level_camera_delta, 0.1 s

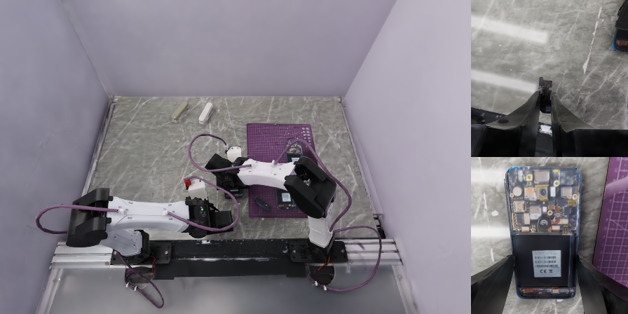R 15 926 442, 3 85 53, 100 -6 4, 71. L -104 860 299, -16 72 67, 97 1 22, 14. Camera 954, 2 85 52, 100 -3 0

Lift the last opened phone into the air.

R493489514506505506459 L500500500500500500486
